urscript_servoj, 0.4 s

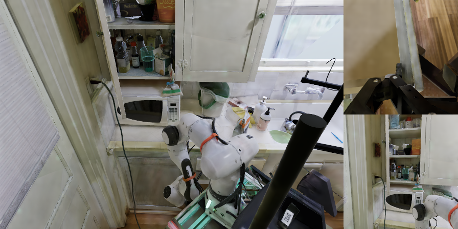R joints -7 94 3 -106 -88 144 46, 133 -64 -409, -39 -50 -78, -68 72 -13, 62. Camera -235 494 940, 60 -51 -62, -65 -76 0
servoj([-0.1308, 1.6357, 0.0579, -1.8547, -1.5316, 2.5167, 0.8060])
rq_move(75)

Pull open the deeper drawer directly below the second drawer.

servoj([-0.1612, 1.6323, 0.0771, -1.8764, -1.4871, 2.5458, 0.7515])
